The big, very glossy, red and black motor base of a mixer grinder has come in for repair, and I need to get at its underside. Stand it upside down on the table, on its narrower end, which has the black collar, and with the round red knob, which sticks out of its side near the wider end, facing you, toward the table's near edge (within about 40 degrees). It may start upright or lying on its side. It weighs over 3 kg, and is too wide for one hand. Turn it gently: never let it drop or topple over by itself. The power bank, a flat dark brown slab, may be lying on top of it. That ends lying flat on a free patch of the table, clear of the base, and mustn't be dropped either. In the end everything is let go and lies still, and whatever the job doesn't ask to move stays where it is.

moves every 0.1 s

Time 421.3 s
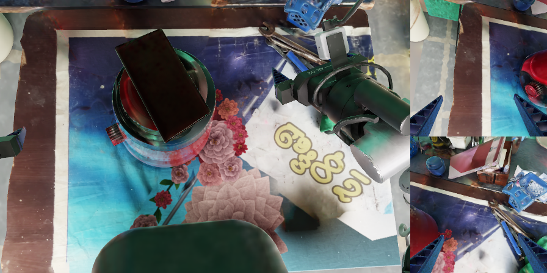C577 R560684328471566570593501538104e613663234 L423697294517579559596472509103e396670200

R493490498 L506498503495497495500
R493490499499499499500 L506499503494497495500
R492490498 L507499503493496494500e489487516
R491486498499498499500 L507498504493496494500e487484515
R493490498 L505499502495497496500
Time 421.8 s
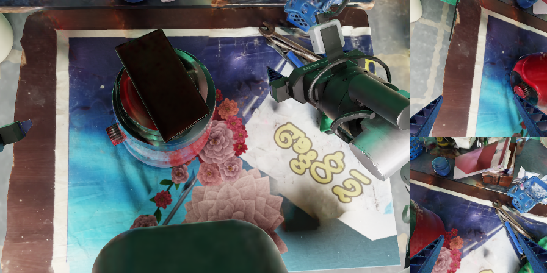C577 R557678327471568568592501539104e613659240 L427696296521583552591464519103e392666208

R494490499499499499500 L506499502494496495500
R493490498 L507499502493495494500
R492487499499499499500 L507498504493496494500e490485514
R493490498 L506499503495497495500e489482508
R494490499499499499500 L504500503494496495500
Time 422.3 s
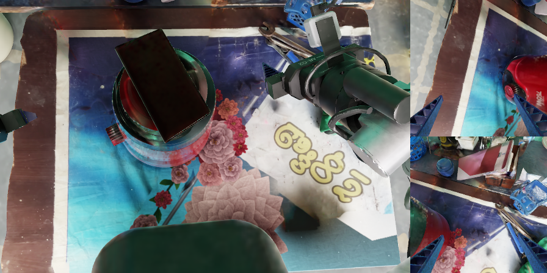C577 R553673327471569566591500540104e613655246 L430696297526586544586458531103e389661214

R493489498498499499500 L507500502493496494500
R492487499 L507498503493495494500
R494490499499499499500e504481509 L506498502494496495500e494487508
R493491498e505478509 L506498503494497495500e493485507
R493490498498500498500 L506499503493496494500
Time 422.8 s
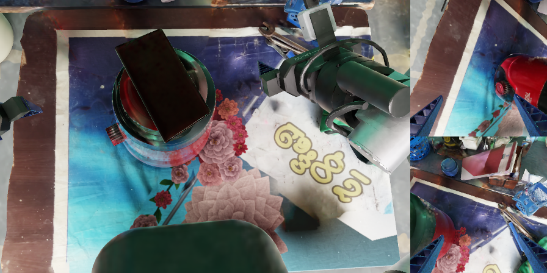C577 R550668326471572563591500541104e613647251 L433695298532588536579454542103e388657220

R491489498 L508499503493495493500
R494491499 L505499502495496495500
R492495498499499499500e502483505 L506499502494496495500e496490507
R489496496498498499500e502480507 L508499503492495493500e496488510
R488494496 L507499504492495493500
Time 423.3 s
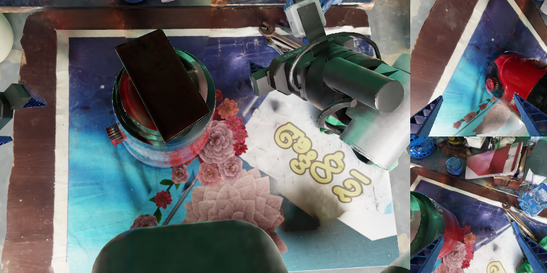C577 R545664324471574561590500543104e613640257 L437694299539588528569452554103e388654225

R492496498 L505499503495497496500
R491498497499499499500 L505499502495497496500
R488500495e497486509 L507498502494496494500e499494507
R485499495498499499500e497483509 L508498503493495493500e499492508
R490499497 L504499503494496495500
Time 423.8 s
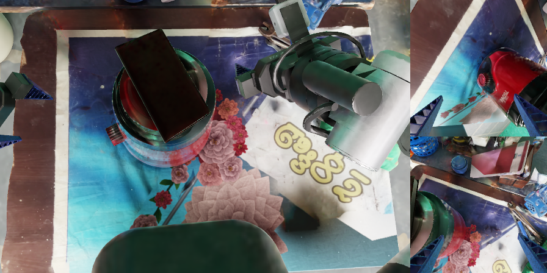C577 R540663322471575559590500544104e611635261 L440693300546586521561452564103e388652229

R490498497 L505499503494496495500
R488499496499500499500 L507499503493495494500
R485499495499499499500e493488510 L508499503493495493500
R489499497e497486506 L506499502495497495500e499494505
R490499497499499499500 L506499502494497495500e499493505
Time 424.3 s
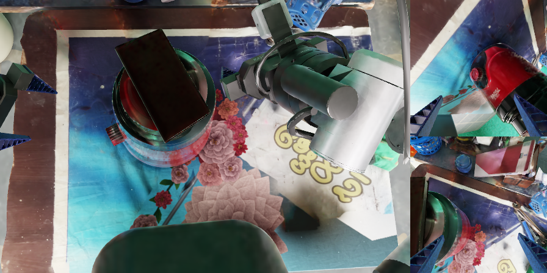C577 R534663321472577558590500544104e608631265 L443693301553584515551454573103e389652232

R487500495 L506498503493495494500
R486499495498499499500 L508498503493495493500
R489499496e495487506 L506499502494496495500
R489499497e496485505 L506499502494496495500
R489499497499499499500 L507498503493496494500
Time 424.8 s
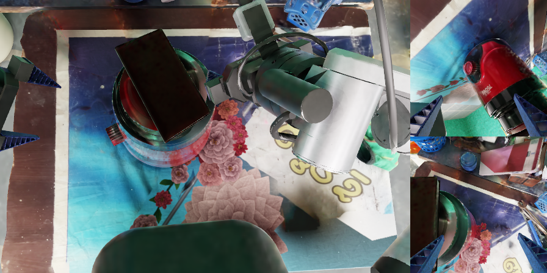C577 R528662319472578555589500545104e604627270 L447692303560579510540459582103e391652235

R486499495 L508498503493496493500e501496507
R489499496 L506499502494496495500e499495504
R489500496499499499500e493488506 L504500502494496496500
R487499496e492484507 L507498503493496494500
R487498497498500499500 L508498503493495493500
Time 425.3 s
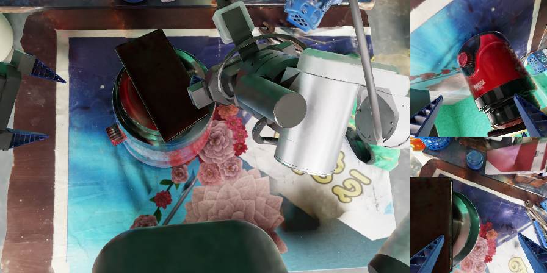C577 R521662317472580553589500546104e599624274 L450691304567574506530465589103e392652238

R489499496 L506499503495496495500
R490500497 L506499503494496495500
R488500496499499499500e491488505 L508498503493496494500
R486499495e490485506 L508498503492495493500e502499504
R490498497 L506498502494496495500e500497502
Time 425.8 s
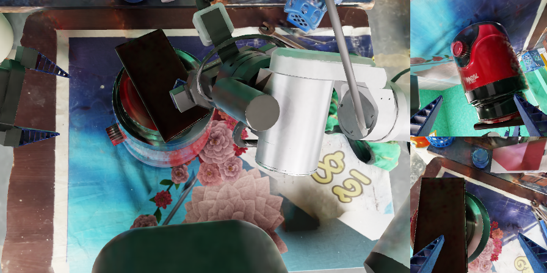C577 R515662315472581552588500547104e594620277 L454690305574567503520474594103e394653240

R489499497499499499500 L504499502495496495500
R489500497 L506498503494496494500
R488499496498499499500e490488504 L507499503493496494500
R490499496e492486503 L506498502494496495500
R491498498 L506499502495496495500
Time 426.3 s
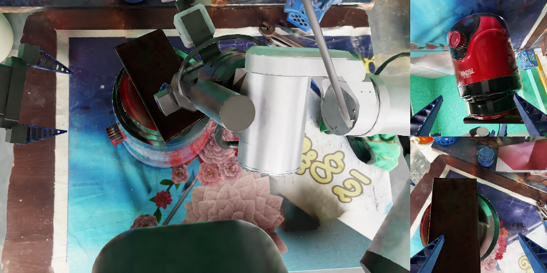C577 R510661313473583549587500548104e589616280 L456689306580560502511482598103e395654241

R491500497499500500500 L505499502495497495500
R492500498 L505499502495497496500
R493500498499500499500e493490502 L504499502496497496500
R493500498e494488501 L504499502496498496500
R494499499 L503499501496498497500e499498501
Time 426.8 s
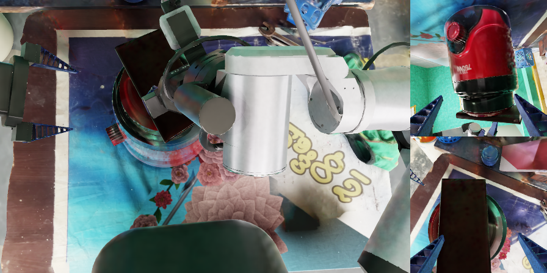C577 R506661312473583548587500549104e585613281 L459689307584555502505489599103e397656242

R495500498 L503499501498498498500e498497500
R496500498499499500500 L502500501498498499500
R496499499 L503500500497499498500
R495499499e496491500 L503499501497499497500
R495499498e496490500 L503499501497498497500
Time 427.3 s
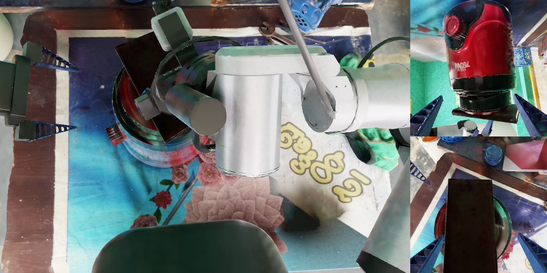C577 R504661311473584547587500550104e583612282 L460689308586552502502493600103e397656242

R496500499499500499500 L503499501497498498500
R495500499 L503500501498499498500
R496500499 L503499501498499497500
R496500499 L503499501498498497500
R495500498 L503499501497498498500
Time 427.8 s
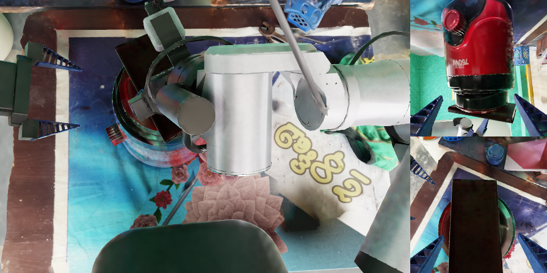C577 R501661310473585546587500550104e581610282 L461689308587549502498498600103e397657242

R495499499e495492500 L503499501497498498500
R497499499e497491499 L503499501
hold
hold
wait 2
R496514501499501500500
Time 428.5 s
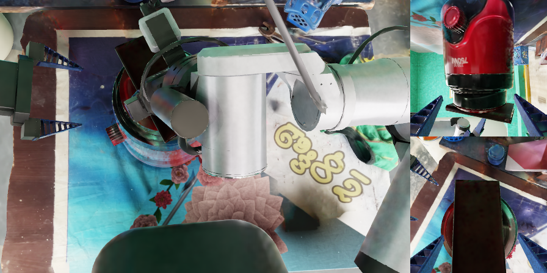C577 R500661310473584547587500549104e580609282 L462688309588547503497500600103e398657242

R493527502499502500500
R496522500
R498516501
R497516503
R498516502
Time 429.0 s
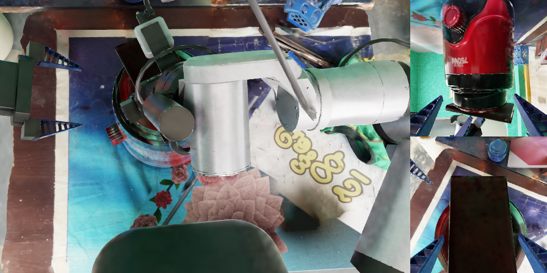C577 R498671311474585546588501548104e578613284 L462688308588547503497500600103e398657242

R499510502
R499506502
R499504501
R499502500500500499468
R500501500500500499468
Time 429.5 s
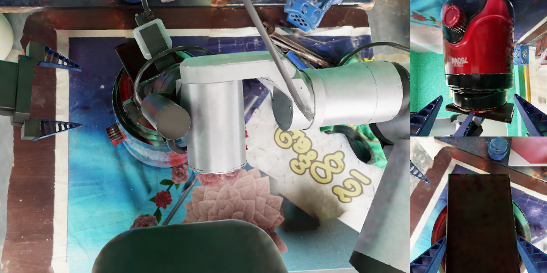C577 R498673312475585546588500548089e578615284 L462688308588547503497500600103e398657242

R500500500500500500480
R500500500500500500486
R500500500500500500486
R500500500500500500486
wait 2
R500498500
R500496500
R500491500
R499487501
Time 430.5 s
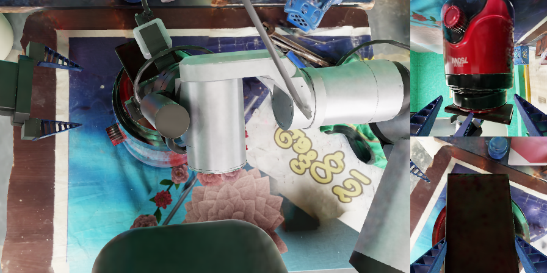C577 R498671311475585546588500548087e577614284 L462688308588547503497500600103e398657242

R499483502
R499481502
R499487502
R499494501
R500498501
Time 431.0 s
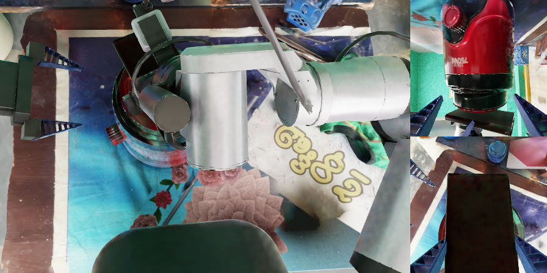C577 R498666312475585546588500548087e578611284 L462688308588547503497500600103e398657242

R500498501
R500498501
R499498500
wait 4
R515501501
R530502502
R538504503
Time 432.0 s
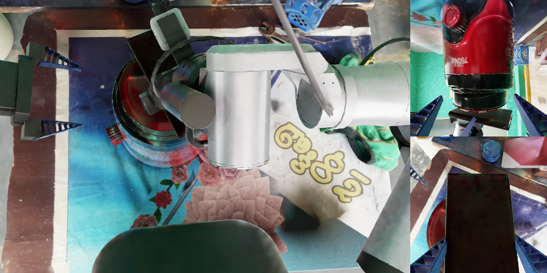C577 R505666313475585546588500548087e584611281 L462688308588547503497500600103e398657242

R521503500
R521503501
R529503501
R538504503
R521503500
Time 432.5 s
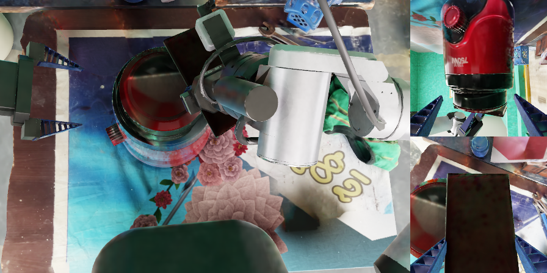C577 R519667313475585546588500548087e599611273 L462688308588547503497500600103e398657242

R522503500
R529503501
R538504503e531502472
R521503501e517504484
R522504500
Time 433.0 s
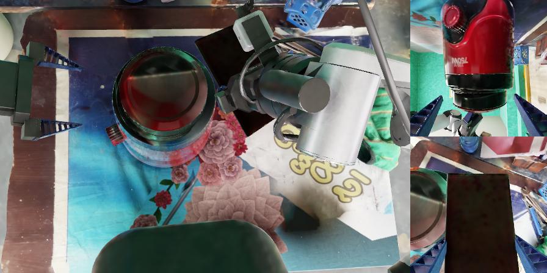C577 R532668314475585546588500548087e609611262 L462688308588547503497500600103e398657242

R529505499
R537506500
R534510496
R533515493
R531517490
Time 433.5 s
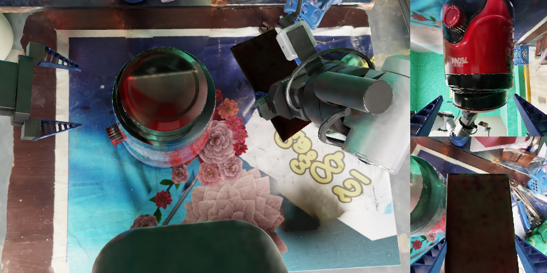C577 R549672312474585547588500548087e618605246 L462688308588547503497500600103e398657242

R531519488
R531521487
R531522485
R519514490
R519514490
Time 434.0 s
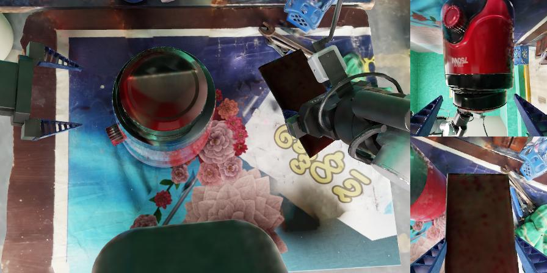C577 R561680307474585547588500548087e620597231 L462688308588547503497500600103e398657242

R523517489
R531523485
R518515490
R519515489
R523517487e494486488
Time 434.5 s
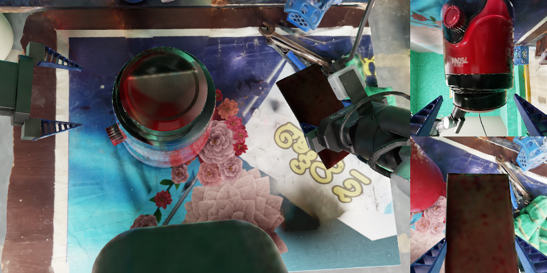C577 R572687303474584547587500549087e619592224 L462688308588547503497500600103e398657242

R530522483e493485488
R525523480
R522524476
R518524474
R516524473
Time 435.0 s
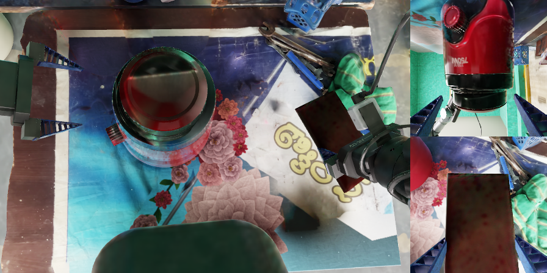C577 R583698293475585547587499548087e617588219 L462688308588547503497500600103e398657242

R513524471
R512525470
R512524470
R510524471
R510524471
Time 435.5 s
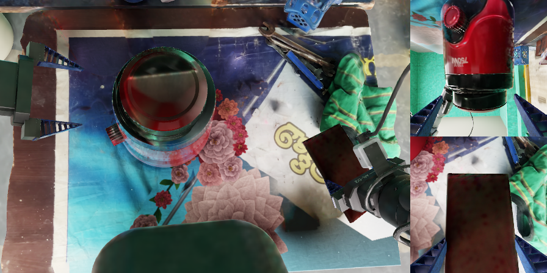C577 R589710279475585546587499549087e619591215 L462688308588547503497500600103e398657242

R505514483
R506516484
R507522480
R508523478496500500490
R504516484
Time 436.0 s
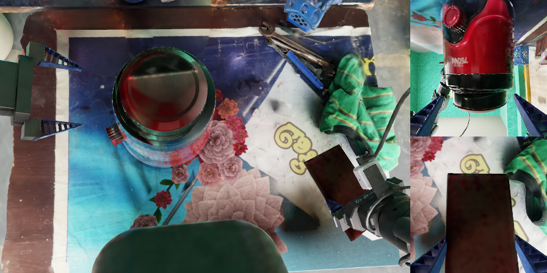C577 R592719271474586544587501549087e621596214 L462688308588547503497500600103e398657242

R502509491503501500490
R501517488504501501490
R501527484504501501490
R499532482504501502490e506520535
R495532483504500504490e507524535
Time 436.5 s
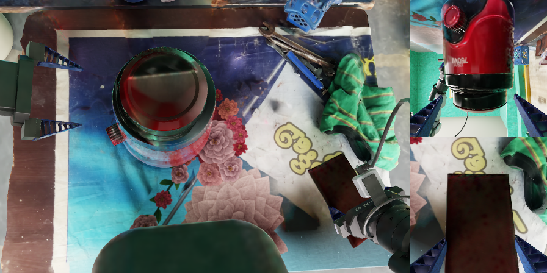C577 R596725267480587545588496547087e622598220 L462688308588547503497500600103e398657242

R488524486503499506490e505521528
R486521489502499507490e505521523
R492519491500500504490e504518516
R500514495
R502508498
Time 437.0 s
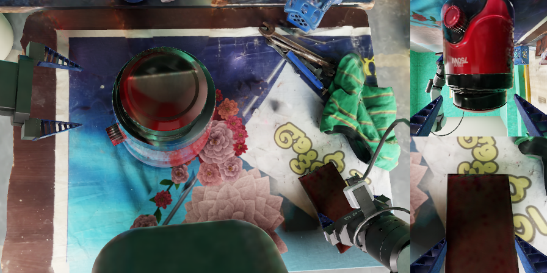C577 R593734264475585547588500548087e624606229 L462688308588547503497500600103e398657242

R501506499
R501507498
R501507497
R501505497
R501504497
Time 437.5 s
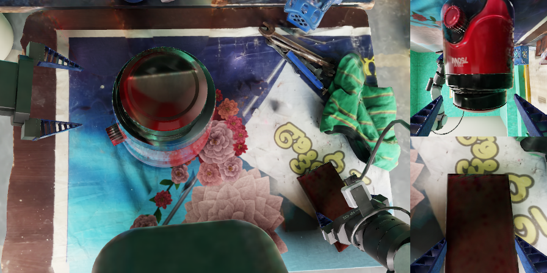C577 R593736265474585547588500548087e624609230 L462688308588547503497500600103e398657242

R501505497
R502505496
R501504496
R501503497
R501502497
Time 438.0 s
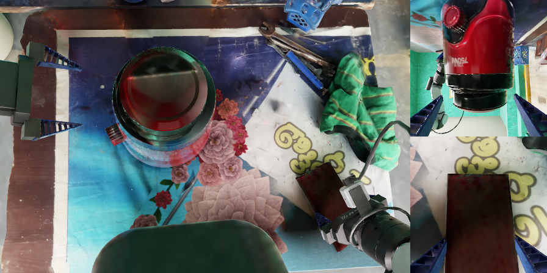C577 R593738265474585547588500548087e624610231 L462688308588547503497500600103e398657242

R501501497
R501501497
R501501497
R501500497
hold
hold
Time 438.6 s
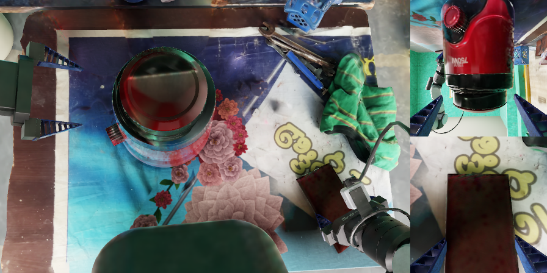C577 R593738264475585546588500548087e624610231 L462688308588547503497500600103e398657242

hold
hold
R500500500500500500517
R499500500500500500517
R499500500500500500513
hold
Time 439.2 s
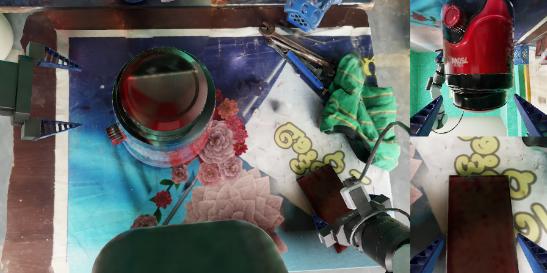C577 R593738264475585546588500548102e624610231 L462688308588547503497500600103e398657242

hold
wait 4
R500496500503500502500
R500492500505500503500
R503487498509500505500
R502482500513500507500
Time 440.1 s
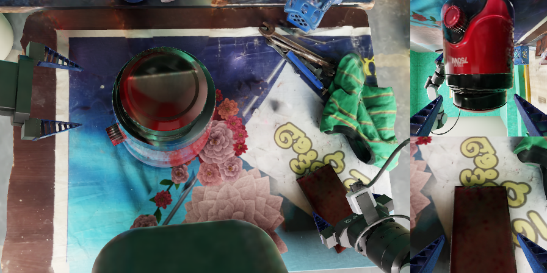C577 R592733265469577556588500548102e624610230 L462688308588547503497500600103e398657242

R498480502513500507500
R492479507513500507500
R484478513514501508500
R479479517514501508500
R485488510507500505500
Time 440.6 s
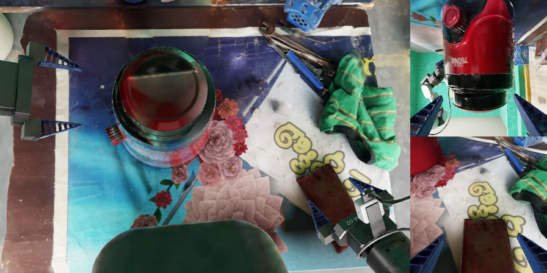C577 R586722271461557573588500548102e625614230 L462688308588547503497500600103e398657242

R495497502e501501494
Re501499494
hold
hold
hold
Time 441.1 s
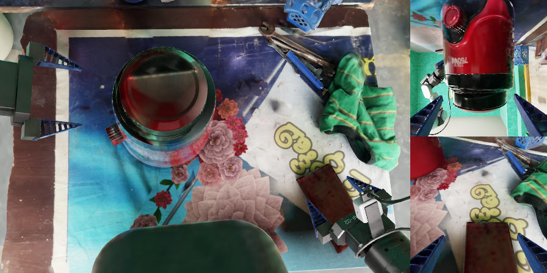C577 R585722272460556573588500548102e625614229 L462688308588547503497500600103e398657242

hold
hold
R495497513499505503500
R490494527498510507500
R488492526499508507500
